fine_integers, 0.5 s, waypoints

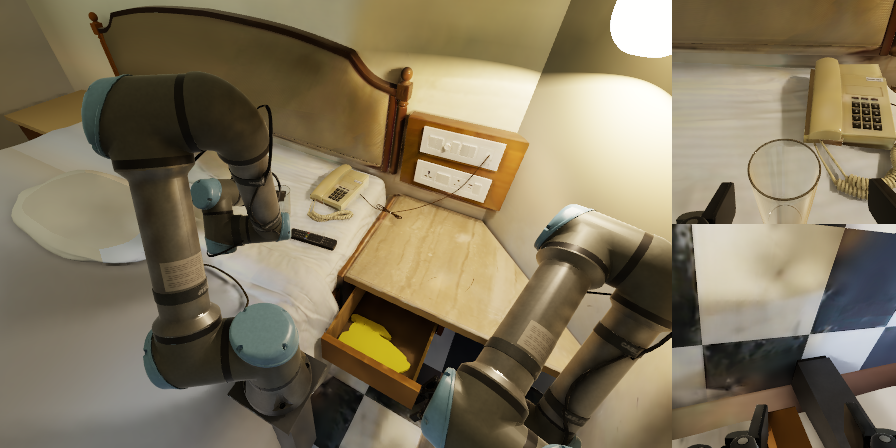R 197 -53 0, -37 52 -77, -93 -18 33, 54. L 462 585 395, 86 1 -52, 3 -100 2, 88. Camera -206 -9 1044, 65 35 -68, 47 -88 0
19714,-5281,21,-20810,19130,10077,5357,46176,58541,39483,27325,587,15412,8758

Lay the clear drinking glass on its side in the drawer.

19727,-5285,17,-20806,19131,10077,5326,44645,59345,38247,27339,436,15767,8760
